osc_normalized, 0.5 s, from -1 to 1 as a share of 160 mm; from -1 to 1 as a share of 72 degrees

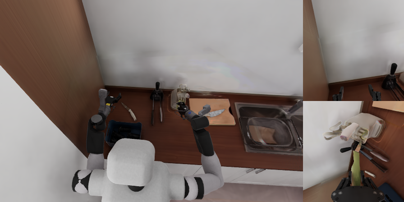R 504 -212 284, 75 35 -57, -55 -15 -82, 23. L 574 218 280, 96 -14 -24, -15 -99 1, 70. Camera -134 -42 1257, 56 0 -83, 5 -100 3

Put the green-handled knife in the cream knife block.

[0.020, -0.001, -0.049, 0.005, 0.006, -0.007, 1.00, 0.000, 0.000, 0.000, 0.000, 0.000, 0.000, -1.00]
